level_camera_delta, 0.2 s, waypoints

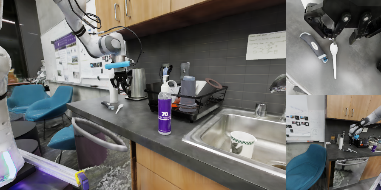R -126 143 835, 8 99 -10, 99 -9 -10, 45. Camera 240, -1 19 98, 100 3 0

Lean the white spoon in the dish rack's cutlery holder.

R484512509493496509501
